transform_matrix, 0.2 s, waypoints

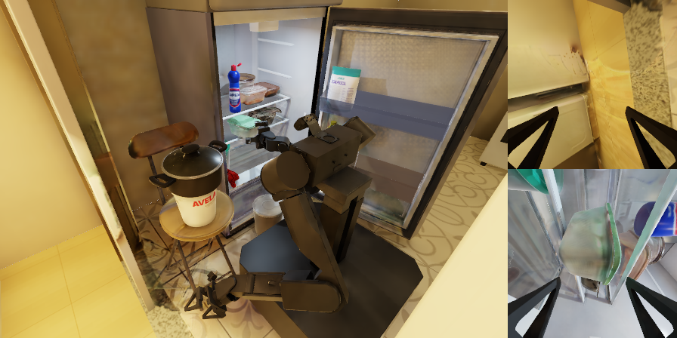R 516 -126 607, 96 -26 -5, 5 0 100, 99. L 40 558 298, 32 80 -50, -19 -47 -86, 99. Camera -443 701 1224, 63 -53 -56, -64 -77 0
right matrix: 0.258 0.053 0.965 0.516 0.966 0.000 -0.258 -0.126 -0.014 0.999 -0.051 0.607; gripper: 0.099
left matrix: 0.927 -0.186 0.325 0.040 -0.374 -0.467 0.801 0.558 0.003 -0.864 -0.503 0.298; gripper: 0.099

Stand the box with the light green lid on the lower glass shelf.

right matrix: 0.260 0.034 0.965 0.536 0.966 -0.010 -0.260 -0.130 0.000 0.999 -0.036 0.621; gripper: 0.100
left matrix: 0.928 -0.186 0.324 0.040 -0.374 -0.467 0.801 0.558 0.002 -0.864 -0.503 0.298; gripper: 0.100
